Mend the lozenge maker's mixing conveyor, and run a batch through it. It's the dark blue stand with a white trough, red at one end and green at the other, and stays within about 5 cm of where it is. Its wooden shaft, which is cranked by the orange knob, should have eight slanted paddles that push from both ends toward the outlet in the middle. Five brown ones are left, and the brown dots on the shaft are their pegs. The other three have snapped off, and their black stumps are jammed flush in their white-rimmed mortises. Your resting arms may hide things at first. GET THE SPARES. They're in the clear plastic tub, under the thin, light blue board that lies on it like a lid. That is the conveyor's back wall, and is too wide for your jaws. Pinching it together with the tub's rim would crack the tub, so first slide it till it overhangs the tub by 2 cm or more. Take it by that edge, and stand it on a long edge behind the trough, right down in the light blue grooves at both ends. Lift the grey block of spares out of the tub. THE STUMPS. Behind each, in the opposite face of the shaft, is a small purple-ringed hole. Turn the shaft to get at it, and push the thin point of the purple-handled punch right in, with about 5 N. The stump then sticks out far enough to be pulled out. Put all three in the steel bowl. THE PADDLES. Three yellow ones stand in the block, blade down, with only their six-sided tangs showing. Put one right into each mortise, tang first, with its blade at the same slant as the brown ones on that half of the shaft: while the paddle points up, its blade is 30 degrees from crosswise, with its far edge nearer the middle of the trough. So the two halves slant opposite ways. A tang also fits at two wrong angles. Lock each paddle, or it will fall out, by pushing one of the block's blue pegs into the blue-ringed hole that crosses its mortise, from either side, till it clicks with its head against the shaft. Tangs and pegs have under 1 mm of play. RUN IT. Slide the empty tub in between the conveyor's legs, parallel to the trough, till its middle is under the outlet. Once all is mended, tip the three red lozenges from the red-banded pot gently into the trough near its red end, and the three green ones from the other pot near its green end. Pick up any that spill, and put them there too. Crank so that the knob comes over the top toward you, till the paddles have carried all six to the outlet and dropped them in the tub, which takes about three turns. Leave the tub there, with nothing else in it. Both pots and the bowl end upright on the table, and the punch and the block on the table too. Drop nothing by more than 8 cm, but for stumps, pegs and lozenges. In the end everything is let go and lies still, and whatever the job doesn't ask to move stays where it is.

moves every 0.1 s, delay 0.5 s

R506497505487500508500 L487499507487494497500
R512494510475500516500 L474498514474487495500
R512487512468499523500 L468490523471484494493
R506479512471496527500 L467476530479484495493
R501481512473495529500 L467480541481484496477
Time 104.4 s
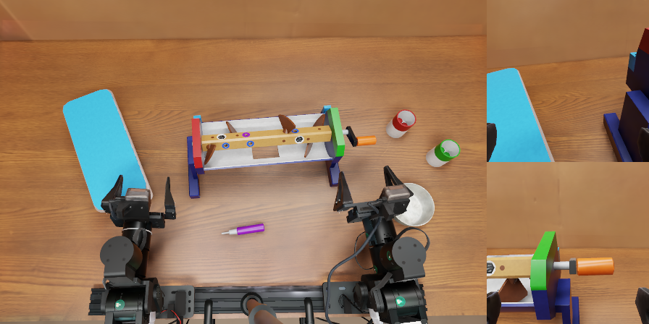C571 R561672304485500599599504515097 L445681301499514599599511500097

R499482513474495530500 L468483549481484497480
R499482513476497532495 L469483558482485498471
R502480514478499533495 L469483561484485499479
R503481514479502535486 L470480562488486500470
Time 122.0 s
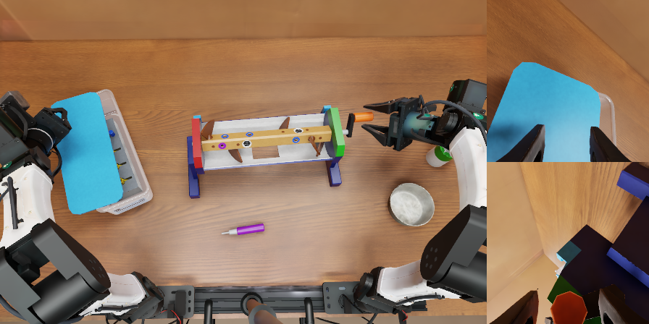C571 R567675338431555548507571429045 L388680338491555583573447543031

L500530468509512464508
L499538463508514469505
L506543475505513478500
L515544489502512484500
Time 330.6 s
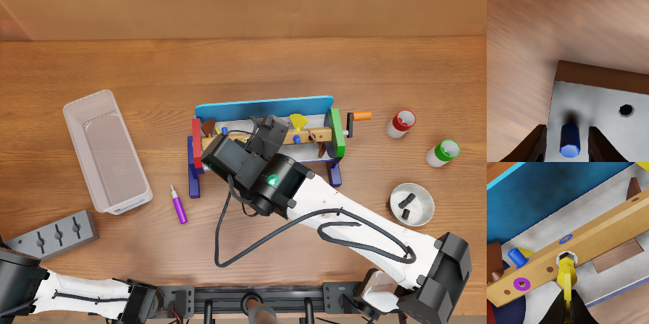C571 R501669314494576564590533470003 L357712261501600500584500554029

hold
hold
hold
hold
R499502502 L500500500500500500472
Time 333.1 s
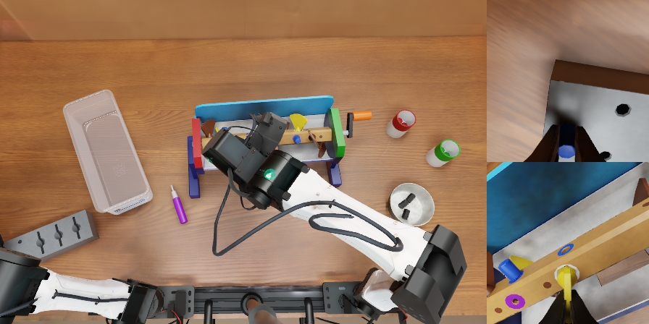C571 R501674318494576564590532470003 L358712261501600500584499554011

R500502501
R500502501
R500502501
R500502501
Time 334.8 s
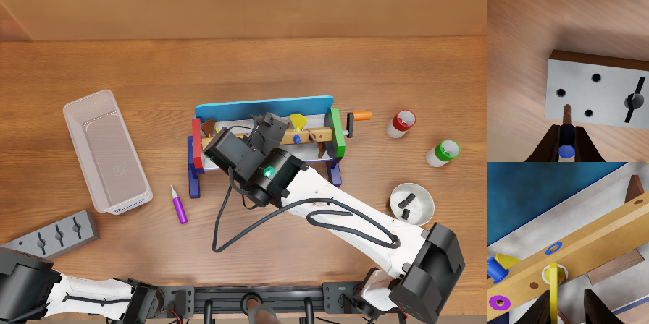C571 R501673316495578562591529471024 L365695264498600499587502549011

R552480522492500529500 L565468524504510514490
R548481518492498531500 L565469523506508513490
R545492512491497532505 L564465525510507513490
R542500509490497533505 L563459527514506512490
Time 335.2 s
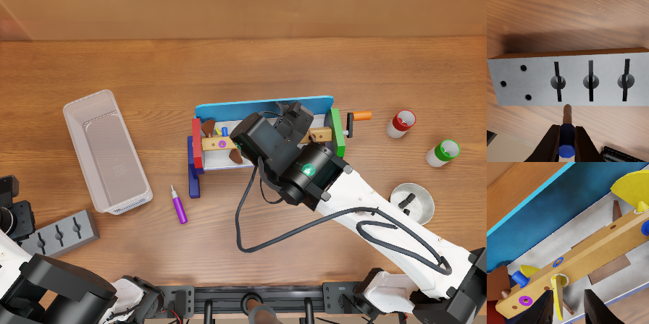C571 R516662321488577562580545460024 L388685275484599504594514530011

R541505502491497534510 L563462525516505510490
R540509499491497535508 L562462525519504508490
R542514494492497536512 L563467522519504505490
R544515493494498536509 L565470522519504503490
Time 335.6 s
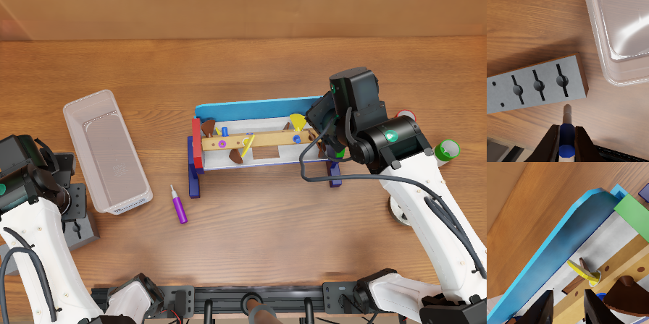C571 R537660331476578558562558447025 L410677283475596510596524512011

R535506498499497531510 L567473521521504501490
R527495506505497526507 L569475520522505499490
R499498511506495519500 L570475517524505496490
R478505514506494514500 L572474517526506493490
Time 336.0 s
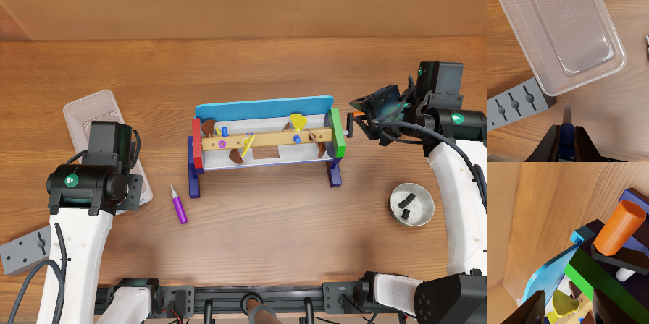C571 R562665335454573551532567433040 L439669291470592524594533494011

R470508515504496509500 L575475515526508492490
R468514512499498508500 L576475514525509492490
R478507507497500507500 L577474513525510493490
R486501502496501506500 L577473513525511493490
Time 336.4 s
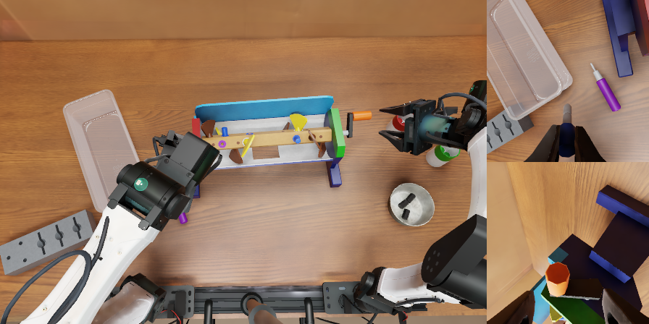C571 R576673334438561549510568427050 L464666295473587542592536484011

R490498500497500505500 L549488519519506497490
R491497500498499504500 L521503525512502501490
R491497500499499504500 L501503520507499503490
R491496500499499503500 L493503512504499505490
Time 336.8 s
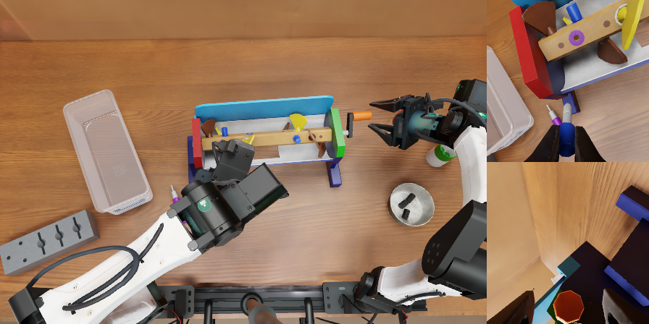C571 R570677340434556550510573432050 L487665298485578561591535477011

R492496500500499503500 L496497507503500503490
R495496499 L497495505503499502490
R497497499 L497495505503499501490
R498498499 L497495505503499501490
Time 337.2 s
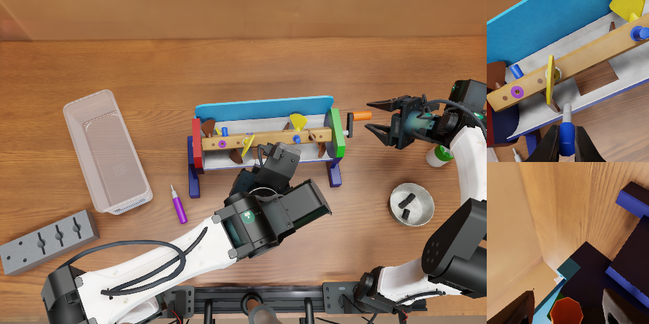C571 R570678340434556550508571430050 L505665302496567574591534475011

R499498500 L498496504
R500498500 L499497502
R500498500 L500497501
R500498500 L500498501
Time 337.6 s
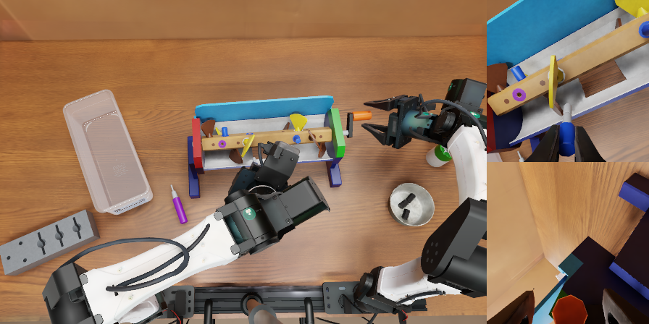C571 R568678340432555549506571429050 L504666304494566575590537475011

hold
hold
hold
hold
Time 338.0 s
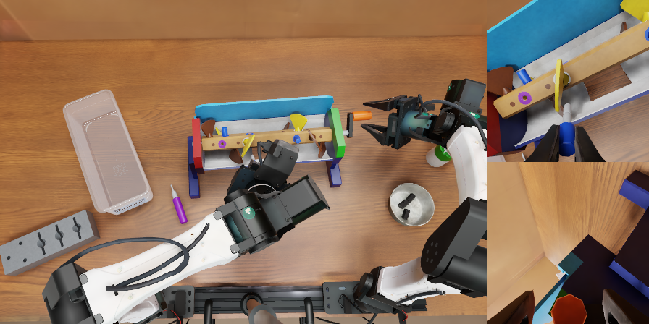C571 R567678340432554549506571429050 L504665304493565576589538476011

hold
hold
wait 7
R500500500500500500462
R500500500500500500462
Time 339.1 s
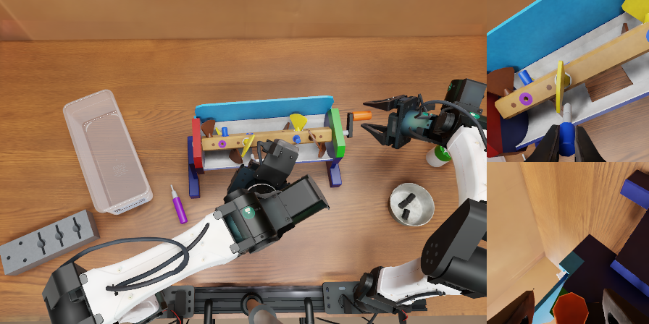C571 R567677340432554549506571430050 L504665305492565576589538476011

R500500500500500500482
R500499501500499500492
R500499501500499500492
R500499501500500500492
hold
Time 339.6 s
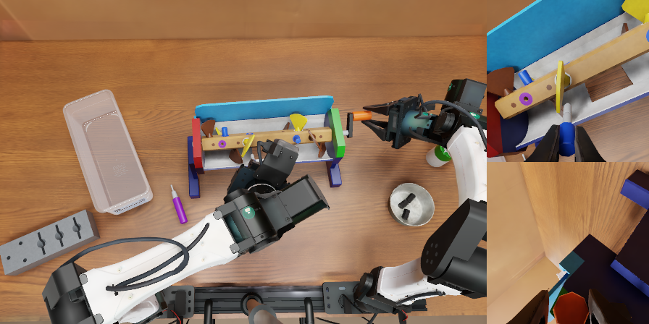C571 R567677340432554549506571430026 L504665305493565576589538476011

hold
R500505505
R500510510
R500517512
R500524513
R503525508
R505523503
R506520501500501500490
R506519497501501500490
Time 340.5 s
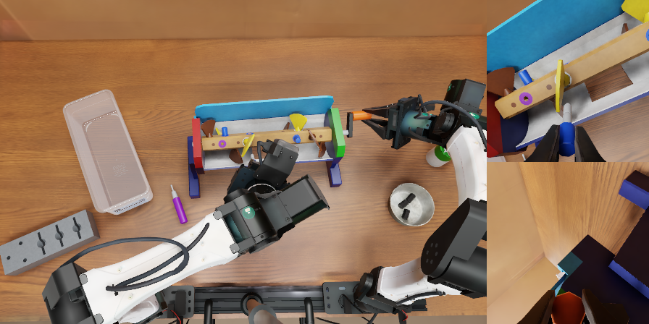C571 R567679341432555549506571429021 L504665305493565576589538476011

R507517494501501499490
R506515492
R505512492
R505511493
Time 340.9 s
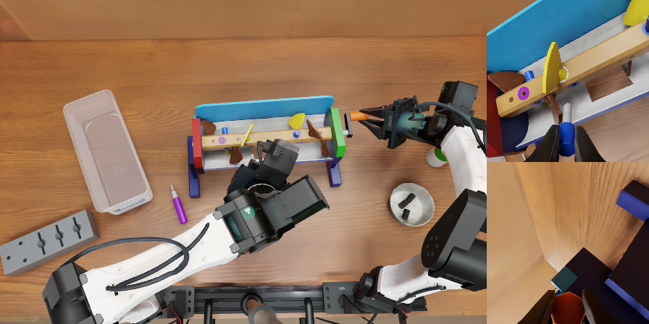C571 R567683342432554550506571430021 L504665305493565576589538476011

R503513493
R501515492498500499490
R500517492497499500490
R500517493496499500490
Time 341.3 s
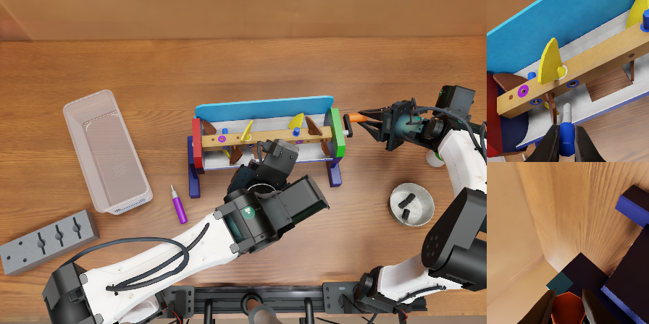C571 R567684342432553551506573432021 L504665305493565576589538476011

R501517493496500500490
R501516493496500500490
R501516493496500500490
R501517493496500500490
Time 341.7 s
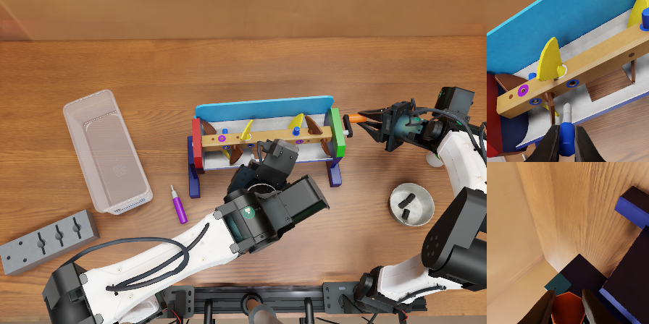C571 R567685342432553551506573432021 L504665305493565576589538476011

R501517493496500500490
R501516493496500500490
R501515493496500500490
R501515493496500500490
R501522490494500500490
R501527487492500501490
R501530486491500501490
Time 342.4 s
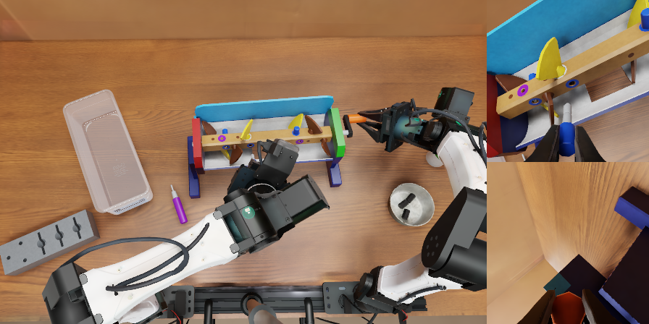C571 R567685342432552551506573432021 L504665305493565576589538476011

R501525487492500501490
R500518491494500501490
R500512494496501502490
R500512495496501502490
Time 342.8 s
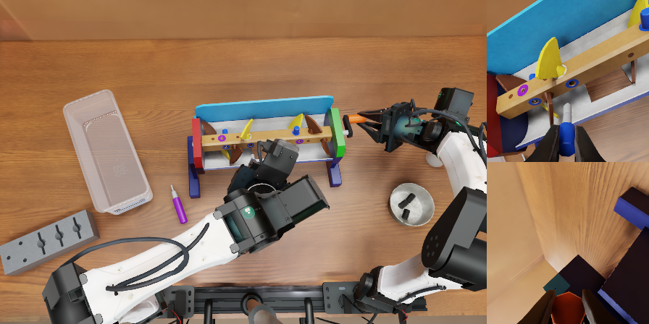C571 R567686341432553551506573432021 L504665305493565576589538476011

R500512494496500502490
R500503499499500501490
R500495504501500500490
R500495503
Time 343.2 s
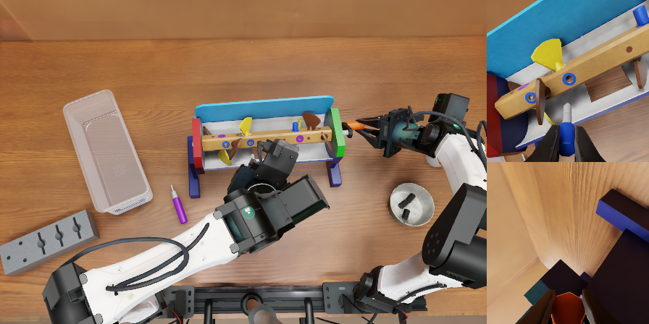C571 R567690339432555549506570429021 L504665305493565576589538476011

R500495503
R500495503
R500495503
R500495503
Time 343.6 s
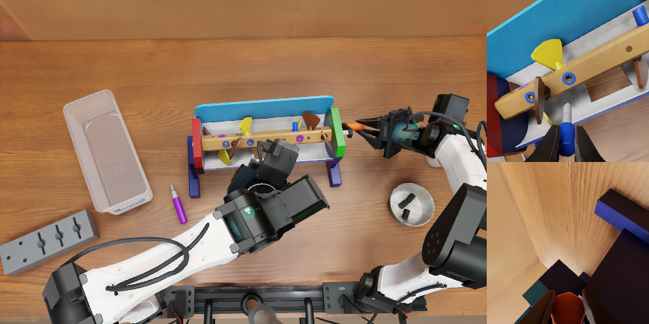C571 R567690339432555549506570429021 L504665305493565576589538476011

R500495503
R500496503
R501495503
R501497502501500500525 L500507509495500500490
R501498502502500500525 L500513517491500501490
R501499501502500500515 L502517520489501502490
R501500500 L505522513490503504490
L505524509492504504490
L503521507495503503490
L501520507496502503490
L499523505495502505490
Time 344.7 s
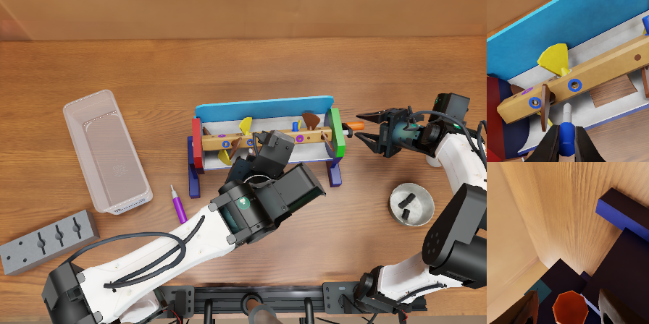C571 R567690339432555548506570429045 L502665308493567574591535477011

R500502498 L497526504495502506490
R500502498 L497527503495502506490
R500502497 L497527500495502507490
R500502497 L496528498494502507490
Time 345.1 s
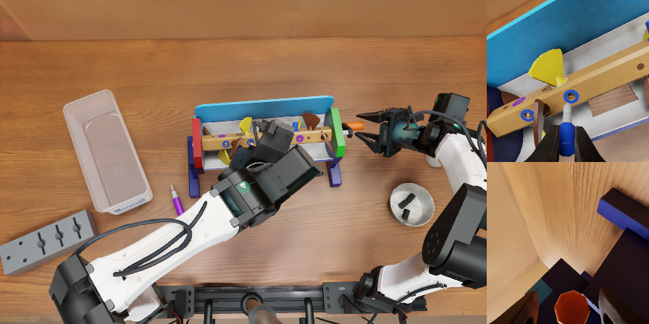C571 R567690339432555549506571429045 L503667313495570571591532475011

R500501498 L496528497494502507490
L496527497494501507490
L496527496495501507490
L497526497495501507490
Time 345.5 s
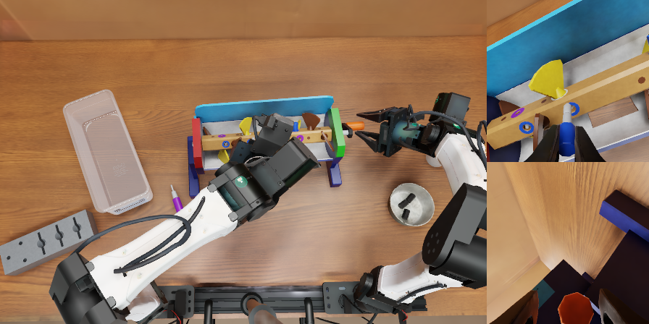C571 R567690340432554549506571430045 L504666316496570572592531475011

L497521498496501505490
L499511499498501503490
L499506499
L498505499
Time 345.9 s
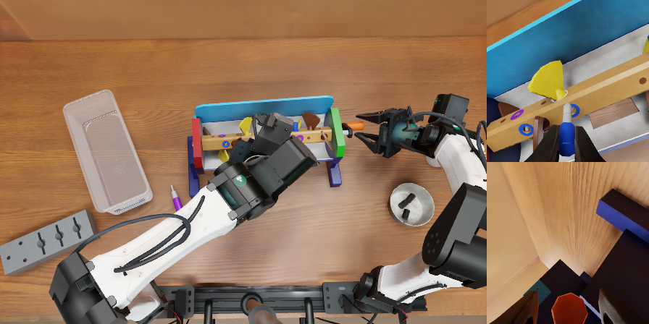C571 R567690339432554549506571430045 L503668316496570571591532474011

L499504500
L499503501
L500502501
hold
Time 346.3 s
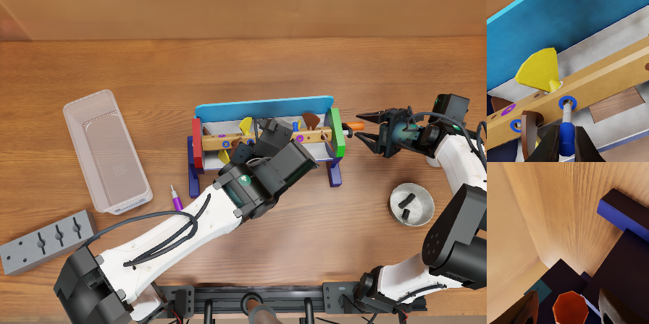C571 R567690339432554549506571430045 L503672315494572569590534472011

L500501501
hold
L500500501500500499490
hold
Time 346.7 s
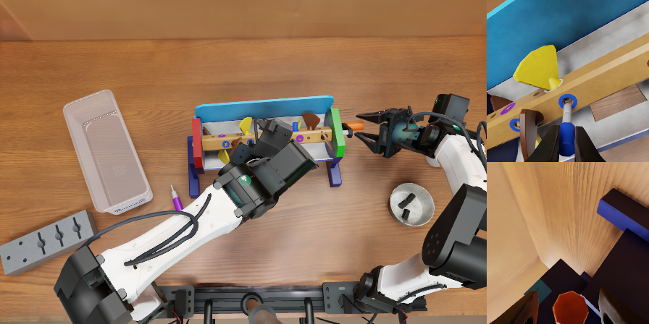C571 R567690339432554549506571430045 L503673315493572569589535472011

hold
hold
hold
hold
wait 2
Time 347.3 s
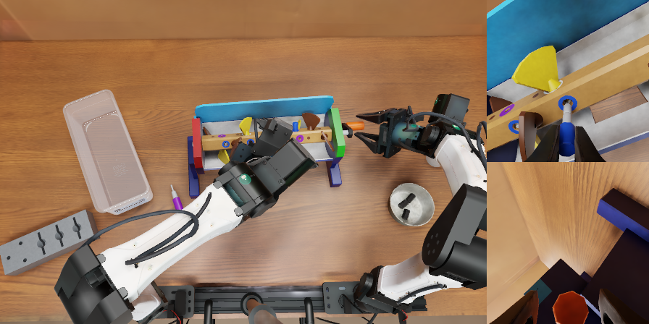C571 R567690339432554549506571430045 L503673316494572569590534472011

L500500503
L500502505
L500503505
L500504502
L500503502
L500502501
L500502501
L500502501
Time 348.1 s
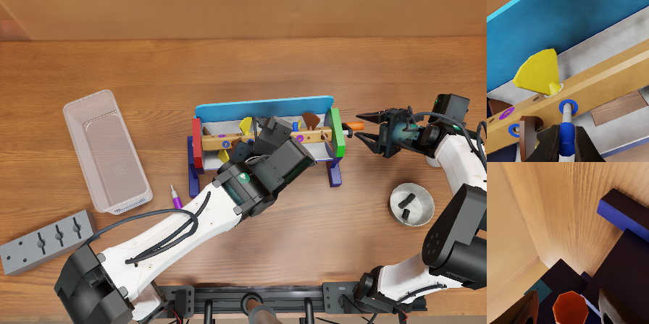C571 R567690339432554549506571430045 L503673317494572569590534472011

L500502501
hold
hold
hold
hold
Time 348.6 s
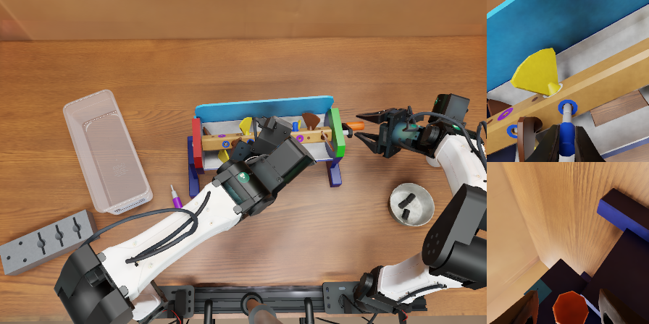C571 R567690339432554549506571430045 L503674317495573569590534472011

L500502503
L499504505500499501490
L500504505
L499503504
L499503505
L499502504
L499504504501499500490
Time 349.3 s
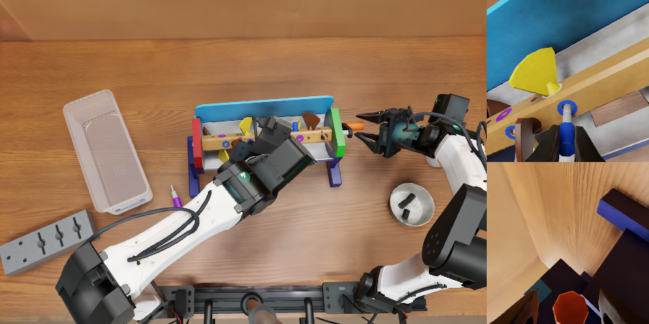C571 R567690339432554549506571430045 L503674317494573568590534472011

L500504505
L500504505
L500504504
L500504505
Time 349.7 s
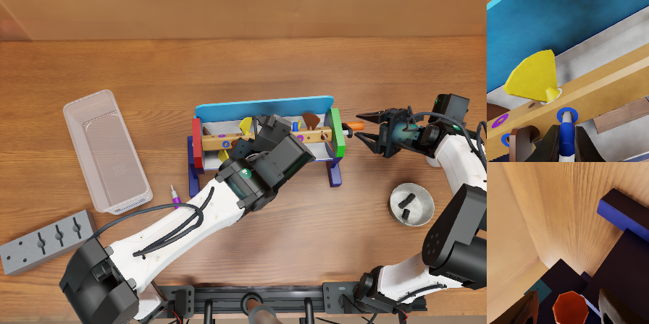C571 R567690339432554549506571430045 L503676319493573568590535472011

L500503504
L500502502
L500501502
L500501502
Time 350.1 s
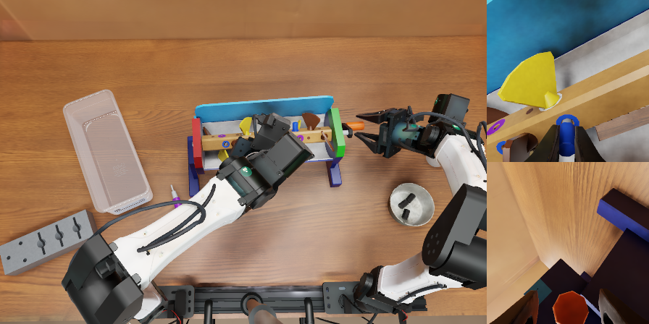C571 R567690339432554549506571430045 L502678320493572569590535473011

L500501502
hold
hold
L500501502
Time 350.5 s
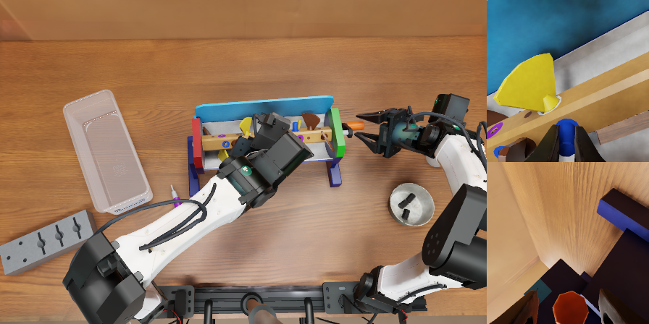C571 R567690339432554549506571430045 L502678321492572569590535473011

L500501502
R500500500500500500467 L500501502500499500516
R500500500500500500467 L500501502500499500516
R500500500500500500485 L500501502500500500513
R500500500500500500492
R500500500500500500492 L500497499
R500500500500500500492 L500498499
L500498499
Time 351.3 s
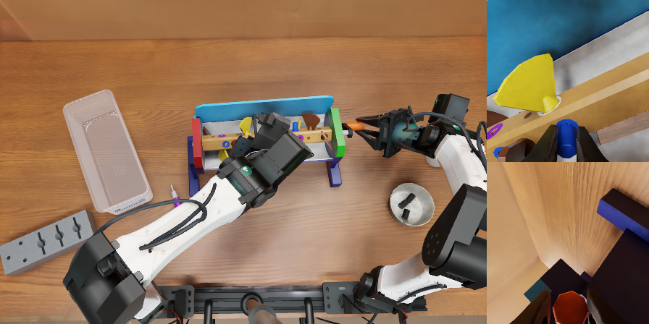C571 R567690339432554549506571430021 L502679321492572569590535473025

L500498499
L506476489502501497500
L511455479505502494500
L506443476504499491500
L500435478505496488500
R501488510502500500490 L470442488498486489500
R502475520504500499490 L447451495492480489500
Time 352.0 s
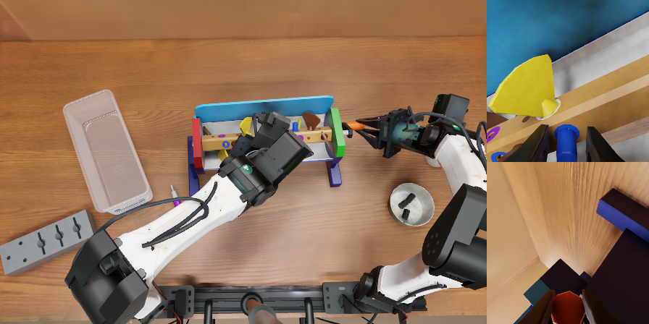C571 R567690339432554549506571430021 L502680321491573568589536473026

R503463519505500498490 L439460503488476488500
R503453517507500498490 L441467504486477488500
R503465511507500498490 L447478506486479486500
R502474509507500498490 L450489509486480486500
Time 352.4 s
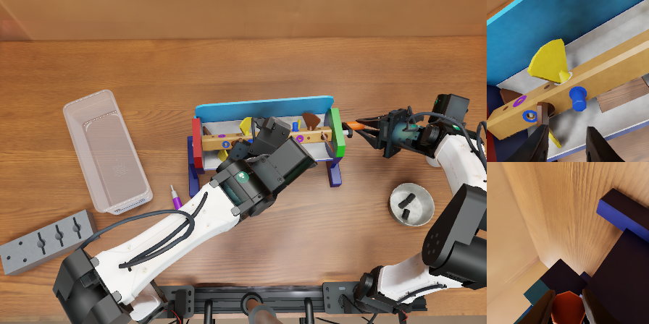C571 R567690339432554549506571430021 L498667312489576564589536473026

R501492505503500499490 L450506516485481486506
R501504501499500500490 L450515521485483485506
R501504502 L450527528486484484508
R501503502 L450534533488484483505
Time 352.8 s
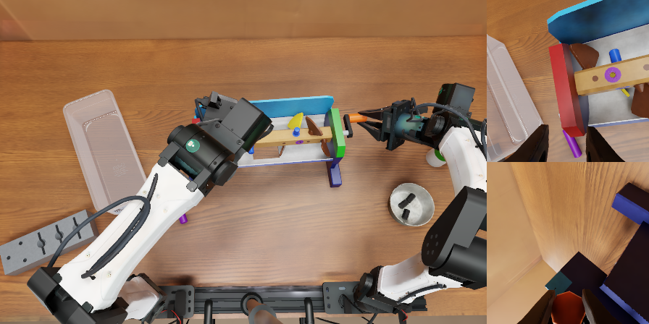C571 R567683341432555549506571430021 L473656313477586546596528495026

R501503502 L453540537490485482507
R501503502 L455541539492485482505
R501503502 L460540536493487483507
R501503502 L464538534494487485505
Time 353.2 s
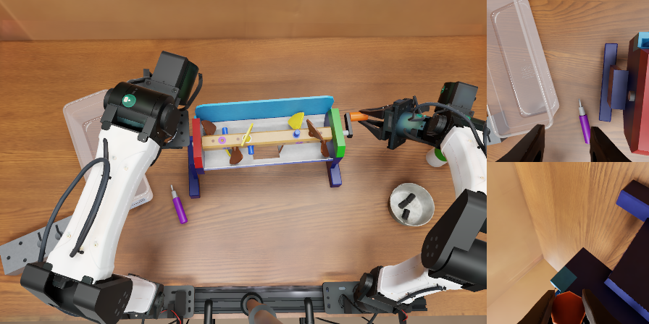C571 R567682341432554549506571430021 L450662319478595524597518518034

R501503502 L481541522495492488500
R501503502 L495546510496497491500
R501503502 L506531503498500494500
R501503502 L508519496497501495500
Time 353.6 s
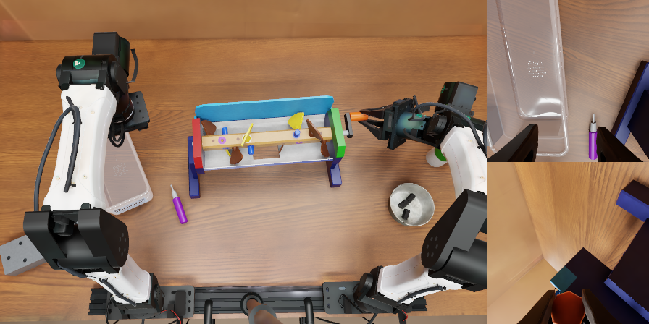C571 R567682341432554549506571430021 L430678329489599506592508538042

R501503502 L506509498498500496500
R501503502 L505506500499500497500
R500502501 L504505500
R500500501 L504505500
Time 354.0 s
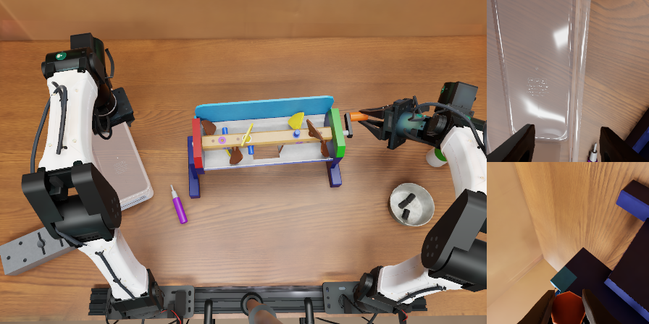C571 R567682341432554549506571430021 L424691334497600501590503544044

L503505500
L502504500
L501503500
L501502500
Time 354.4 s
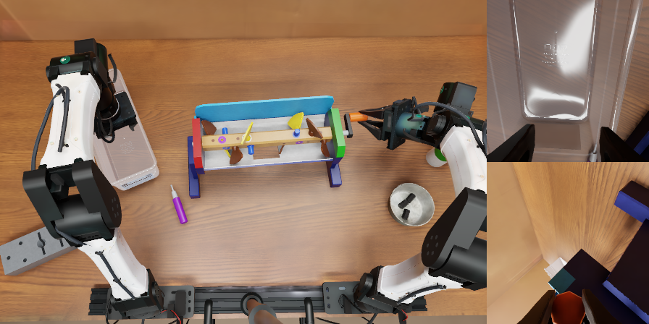C571 R567683342432555549506571429021 L425692333498600500590502544045

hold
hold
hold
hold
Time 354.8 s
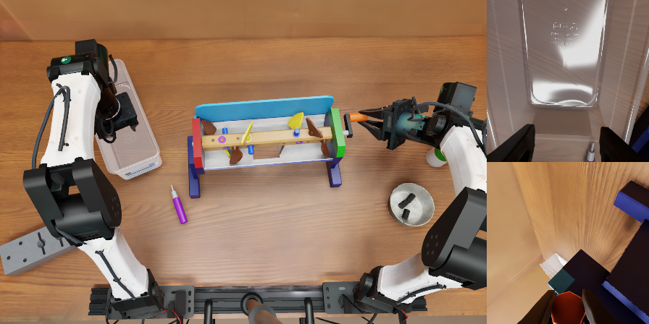C571 R567683342432555549506571429021 L425693333500600500590501544045

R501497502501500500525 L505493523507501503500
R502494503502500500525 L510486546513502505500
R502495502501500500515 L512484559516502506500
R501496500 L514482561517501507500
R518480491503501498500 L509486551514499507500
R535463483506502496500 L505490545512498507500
